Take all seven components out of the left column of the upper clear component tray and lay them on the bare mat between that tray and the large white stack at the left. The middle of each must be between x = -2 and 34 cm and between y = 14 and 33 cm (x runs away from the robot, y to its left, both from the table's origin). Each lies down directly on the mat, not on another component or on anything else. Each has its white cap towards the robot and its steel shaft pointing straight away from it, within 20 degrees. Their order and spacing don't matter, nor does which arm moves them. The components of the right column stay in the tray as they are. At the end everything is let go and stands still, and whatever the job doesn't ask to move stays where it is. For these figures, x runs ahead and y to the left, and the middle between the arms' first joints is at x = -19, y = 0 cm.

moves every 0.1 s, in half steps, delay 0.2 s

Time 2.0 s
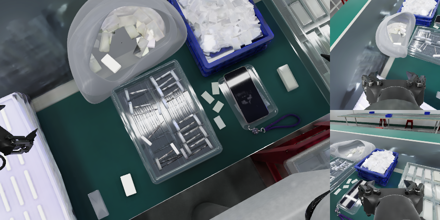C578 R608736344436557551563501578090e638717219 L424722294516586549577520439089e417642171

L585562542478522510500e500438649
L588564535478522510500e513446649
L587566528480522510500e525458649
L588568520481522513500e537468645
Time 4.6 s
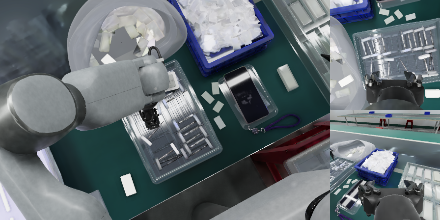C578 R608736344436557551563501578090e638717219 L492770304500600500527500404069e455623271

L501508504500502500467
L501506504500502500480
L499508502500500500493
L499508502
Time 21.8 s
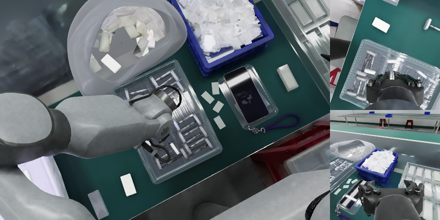C578 R608736344436557551563501578090e638717219 L496776290500600500425500566014e445630266

L497506503
L497508503
L497506501
L500504500
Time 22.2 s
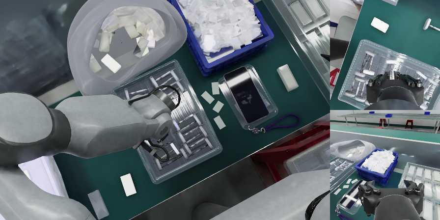C578 R608736344436557551563501578090e638717219 L495778291499600500425500566014e445631266

L502508501
L502506501
L499506502
L499508502
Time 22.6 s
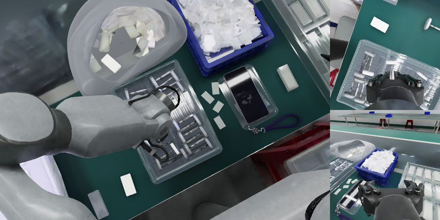C578 R608736344436557551563501578090e638717219 L495779290499600500425500566014e445632267

L502506501
L502506501
L499508502e492512498
L499506502e491512495
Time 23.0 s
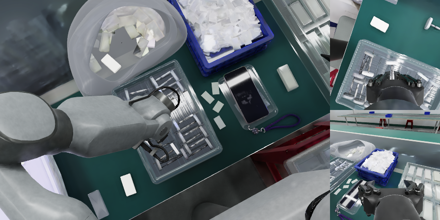C578 R608736344436557551563501578090e638717219 L495780290499600500425500567014e445633267

L502504501
L501504503
L499506502
L499508502
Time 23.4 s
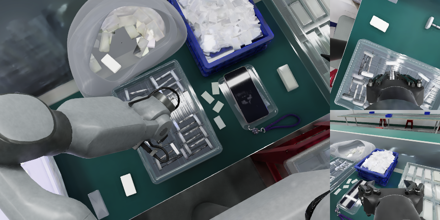C578 R608736344436557551563501578090e638717219 L495781290499600500425500566014e444635267

L500500500
hold
L500498500
hold
L500498500500500500486
L500498500500500500486
L500498500500500500494
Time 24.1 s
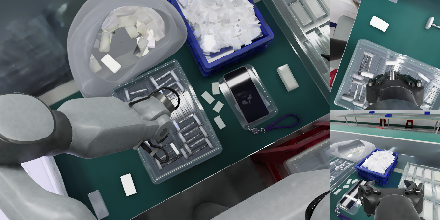C578 R608736344436557551563501578090e638717219 L495782290499600500425500567010e444635267

hold
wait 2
L500482500
L500466500500498500496
L489452494500490500496
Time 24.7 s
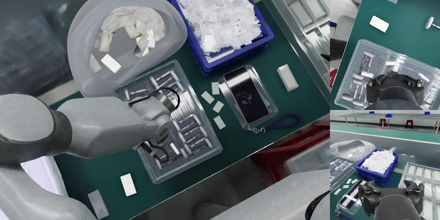C578 R608736344436557551563501578090e638717219 L495781290499600500425500567004e444634266

L475446486500484500496
L459450476500482500496
L450458471500482500496e480440458
L444462465500480500496e486436458
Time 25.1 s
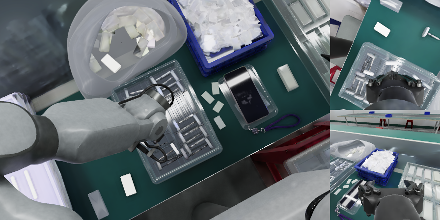C578 R608736344436557551563501578090e638717219 L491771288499600499420500560004e440627261

L442458466502480501496
L453466470500482500496
L466474476500482500496e497458470
L472482483500482500496e507462483
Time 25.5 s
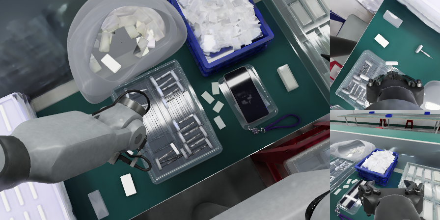C578 R608736344436557551563501578090e638717219 L480763282500600500412500548004e436616251

L471486484499484502496
L480492489500488500496
L482500490500488500496
L479506487500486500496e498494493
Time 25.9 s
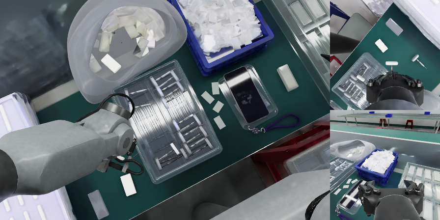C578 R608736344436557551563501578090e638717219 L474760278500600499407500536004e435610246

L480508489500488500496e501494496
L480510489500488500496
L480514489500486500496
L482514490500488500496
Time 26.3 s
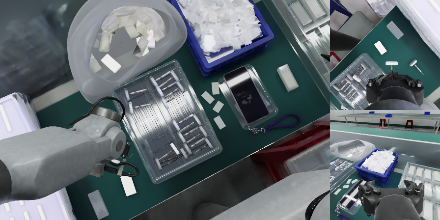C578 R608736344436557551563501578090e638717219 L471761276500600500404500528004e434610244

L482514490500486500496
L480516489500484500496
L482516490500488500496
L482516490500488500496
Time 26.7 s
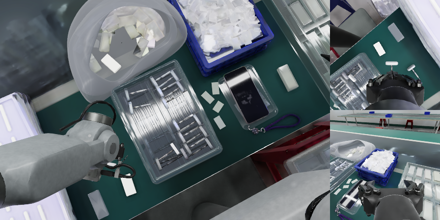C578 R608736344436557551563501578090e638717219 L467763274500600500402500518004e432611242

L480518489500484500496
L482514490499486502496
L482514490499488502496
L480516489500486500496
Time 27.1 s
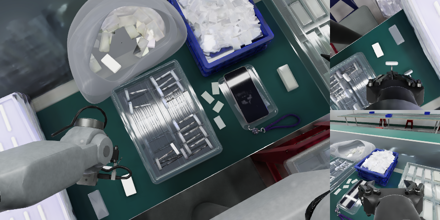C578 R608736344436557551563501578090e638717219 L464766272500600500400500508004e429614240

L480516489500488500496
L480516491500488500496
L480516489500484500496
L480514489500486500496
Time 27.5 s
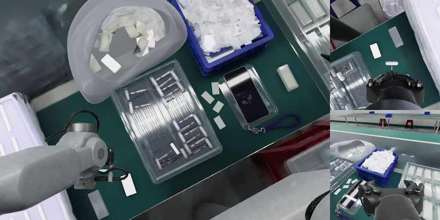C578 R608736344436557551563501578090e638717219 L460769270500600500400500500004e427616239

L482516490500488500496
L480518489500484500496e494510498
L482514490499488502496
L480514489499488502496
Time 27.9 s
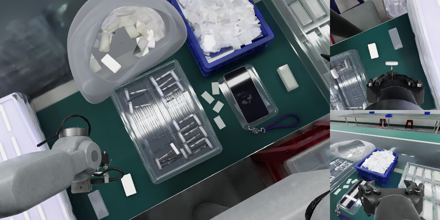C578 R608736344436557551563501578090e638717219 L457771268500600500401500489004e425618237

L478518489500484500496
L481516487500488500496
L482514490500488500496
L480516489500484500496
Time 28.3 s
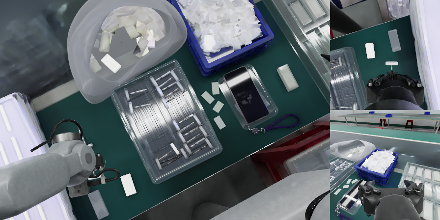C578 R608736344436557551563501578090e638717219 L453774265500600500402500480004e424620235

L480516489500488500496
L482514490500486500496
L482514492500482500496
L480516489499482502496
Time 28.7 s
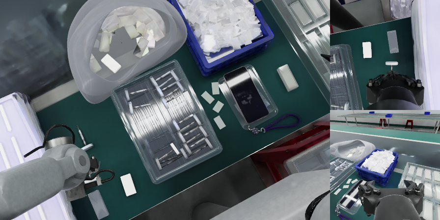C578 R608736344436557551563501578090e638717219 L450777263500600500404500471004e422622233

L482514490499484502496
L488510492500490500496
L489510494500494500496
L489514494500492500496
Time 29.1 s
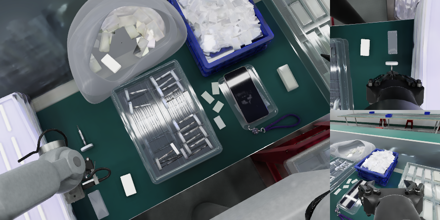C578 R608736344436557551563501578090e638717219 L447779262500600500408500460004e420624231

L491512495500492500496
L492512498
L494514498
L496512499
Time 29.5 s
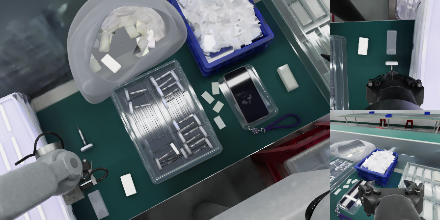C578 R608736344436557551563501578090e638717219 L445781261500600500410500456004e420626230

L498510499
L497510501
L497510501
L499510504
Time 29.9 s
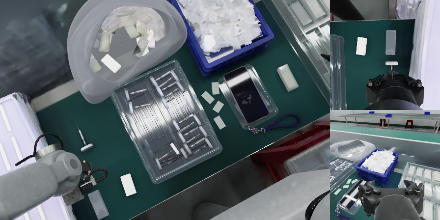C578 R608736344436557551563501578090e638717219 L445783260500600500411500455004e419628230

L499510502
L499510502
L499510502
L499510504
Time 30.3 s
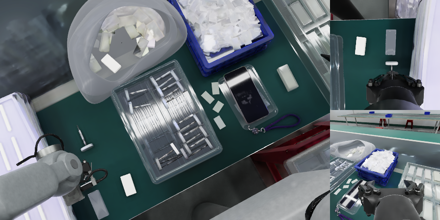C578 R608736344436557551563501578090e638717219 L445785260500600500411500455004e419629231

L499512504
L499512502
L499512502
L499506502
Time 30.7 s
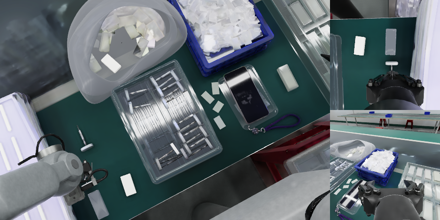C578 R608736344436557551563501578090e638717219 L445787260500600500411500455004e419630232

L499502502
hold
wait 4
L499500502500500500514
L499500502500500500510
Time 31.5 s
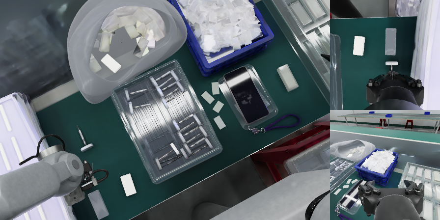C578 R608736344436557551563501578090e638717219 L445788260500600500411500455004e419631233

L500484500500506500508
L501468498500512500500
L513452513500520500500
L524448524500524500500
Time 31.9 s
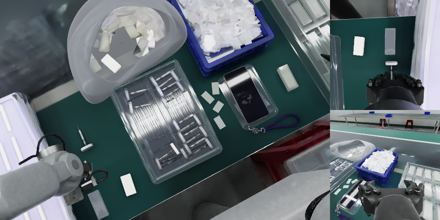C578 R608736344436557551563501578090e638717219 L444786261500600500409500458014e420629233

L538446544500526500500
L549448556500526500500
L553446563502526501500
L554446562500526500500
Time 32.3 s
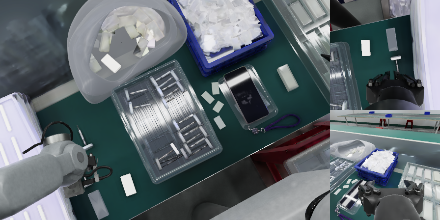C578 R608736344436557551563501578090e638717219 L450776267500600500403500474014e424621235

L554448562500526500500e545458542
L552448565502526501500e548458541
L543452560502524501500
L541454555500524500500
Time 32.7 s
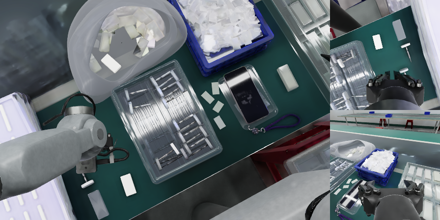C578 R608736344436557551563501578090e638717219 L462765279500600500400500493014e431614243

L532462544500526500500
L525470540502526501500
L517480526502524501500
L513486523502524501500
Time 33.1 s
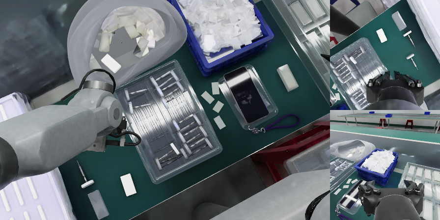C578 R608736344436557551563501578090e638717219 L470757289500600499401500512014e438608249

L513496519500520500500e522494518
L516504522500518500500e522500524
L512508523499516502500
L508506513499510502500
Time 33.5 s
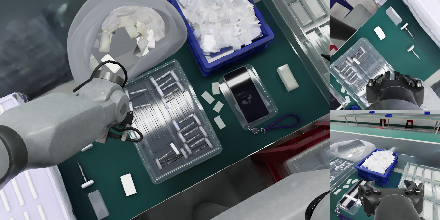C578 R608736344436557551563501578090e638717219 L474756294501600500404501528014e441607251

L509510511500510500500
L511516512500514500500
L512520514500514500500
L507514511500510500500
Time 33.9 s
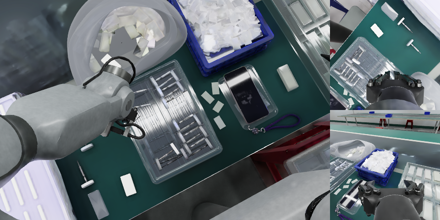C578 R608736344436557551563501578090e638717219 L476758297500600500407500537014e444608255

L507514511500510500500
L510518514500514500500
L512522514497516501500
L507514511499510502500
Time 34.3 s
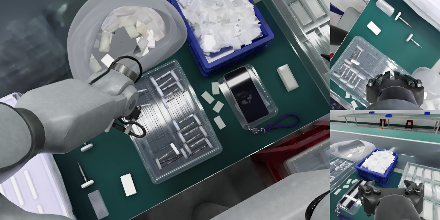C578 R608736344436557551563501578090e638717219 L478761300500600501411500546014e445611258

L508514513500512500500
L510518514500518500500e500522513
L509516511500514500500e499522510
L510514509500516500500
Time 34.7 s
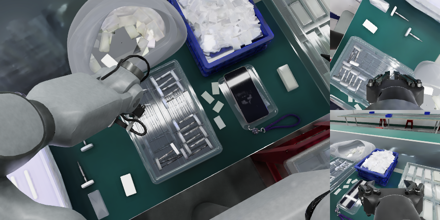C578 R608736344436557551563501578090e638717219 L480764302500600500417500555014e447615262

L508514513500522500500
L509516511500524500500
L505516512500522500500
L504512508500514500500
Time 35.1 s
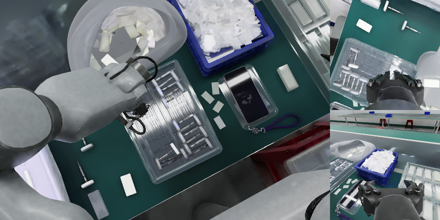C578 R608736344436557551563501578090e638717219 L483767305500600500426500567014e449618265

L501510509499514502500e495518503
L504510508499518502500e493520502
L506510506500512500500
L504508506500514500500
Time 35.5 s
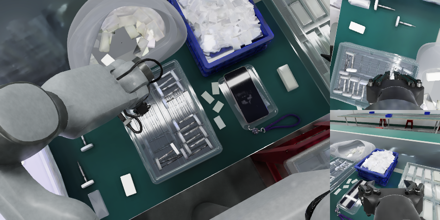C578 R608736344436557551563501578090e638717219 L484770306500600500436500577014e450620267

L504508508500518500500
L500508506500514500500
L501508504500516500500e490514499
L501506504500520500500e488516498
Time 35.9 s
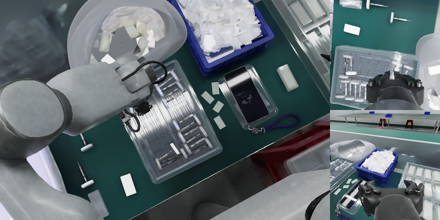C578 R608736344436557551563501578090e638717219 L486772308500600500445500584014e451622268

L503504503500514500500
L504504508500516500500
L504508506500522500500
L498508506500522500500e490516499
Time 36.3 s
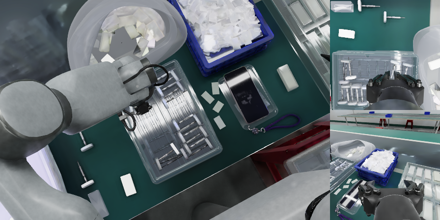C578 R608736344436557551563501578090e638717219 L486773309500600500456500590014e450624268

L499508502500522500500e483522494
L501510504500518500500
L503510503500516500500
L499510502500510500500e485520495
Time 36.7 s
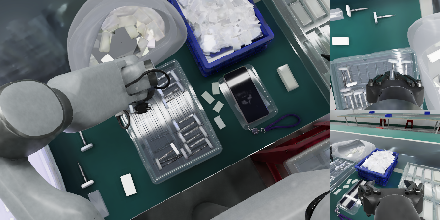C578 R608736344436557551563501578090e638717219 L487774310500600500472500596014e450627269

L498510499e476526490
L500506500
hold
hold
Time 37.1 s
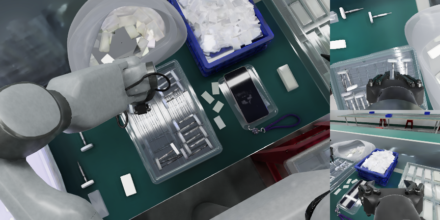C578 R608736344436557551563501578090e638717219 L487776310501600500479500598014e448630268

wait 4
L499502502500502500500
L499506504
L501510504500504500500
L499510504e487522496
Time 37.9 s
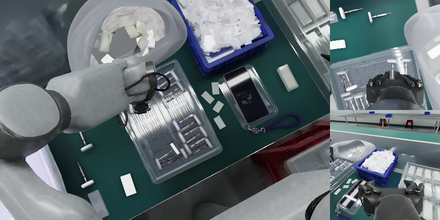C578 R608736344436557551563501578090e638717219 L487777310501600500479500598014e448630268

L499510502e480526491
L502510501
L504506501
L499506502
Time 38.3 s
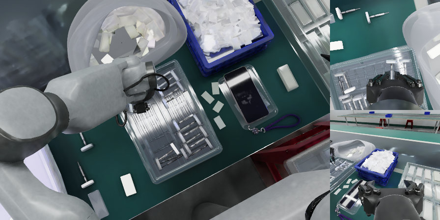C578 R608736344436557551563501578090e638717219 L487778311500600500480500598014e446634268

L500508500
L503506499e489516494
L502508501e487518494
L502510501
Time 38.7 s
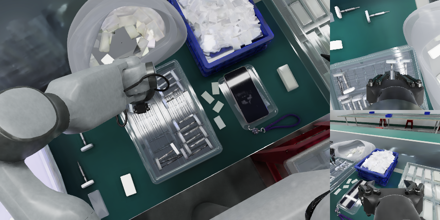C578 R608736344436557551563501578090e638717219 L487780311500600500480500598014e446635268

L500506500
L500504500
L500506500
L500508500
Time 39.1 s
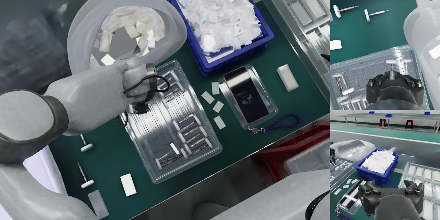C578 R608736344436557551563501578090e638717219 L487781311501600500480500598014e444638267

L500508500
L500500500
hold
L500498500
hold
L500498500500500500487
L500498500500500500486
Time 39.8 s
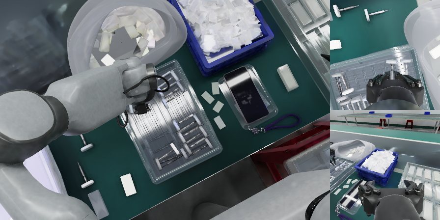C578 R608736344436557551563501578090e638717219 L487781311501600500480500598013e444638267

L500498500500500500493
hold
hold
hold
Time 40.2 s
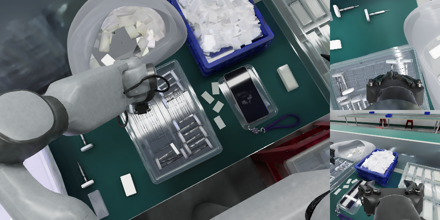C578 R608736344436557551563501578090e638717219 L487781311501600500480500598004e444637267

L500484500
L500466500500496500497
L487452496500484500497
L475446488500474500497
L467458485502470501497
L472470483501470498497e483464474
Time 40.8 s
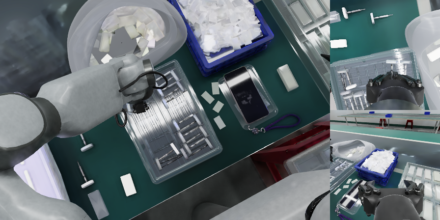C578 R608736344436557551563501578090e638717219 L485774310500600499472501596004e442633264

L478482482501468498497e498464487
L475486492501470503497
L477494486499470502497
L480496489500470500497e502482494
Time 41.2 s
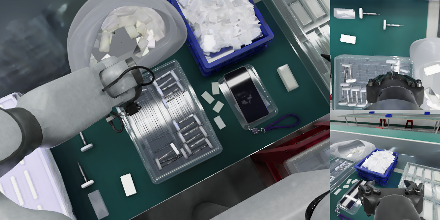C578 R608736344436557551563501578090e638717219 L479768307501600500450500586004e438627259

L485504487498470499497e513476504
L478504491499470502497
L478510491500470500497
L481512487500470500497e511486506
